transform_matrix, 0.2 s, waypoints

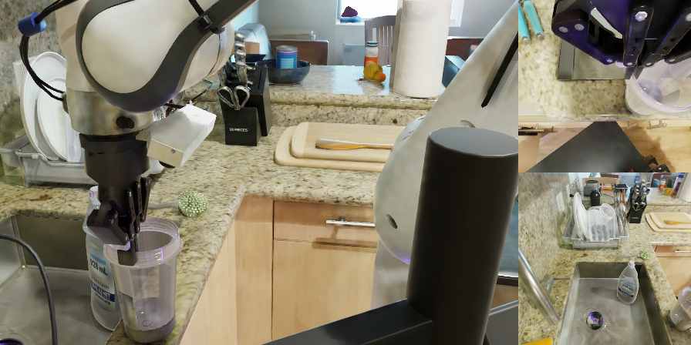R 203 294 309, 0 0 -100, 81 -59 0, 6. Camera -348 383 644, 83 -41 -39, -44 -90 0
matrix: 0.591 0.807 0.000 0.203 0.807 -0.591 0.005 0.294 0.004 -0.003 -1.000 0.309; gripper: 0.006

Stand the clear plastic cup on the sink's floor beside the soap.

matrix: 0.588 0.809 -0.004 0.202 0.809 -0.588 0.004 0.294 0.001 -0.006 -1.000 0.327; gripper: 0.000
